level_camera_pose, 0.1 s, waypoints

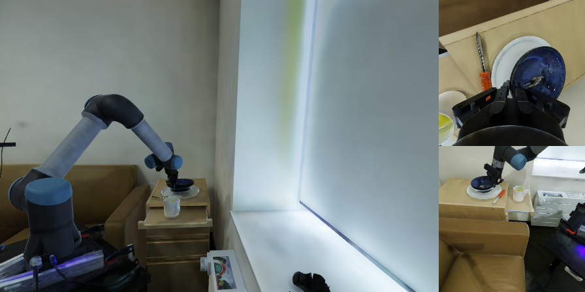R -292 446 1375, 9 95 29, 27 -30 91, 11. Camera 527, 0 13 99, 100 -1 0
R427611594509595529527470591011

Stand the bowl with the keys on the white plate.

R427614593509595529527470591000
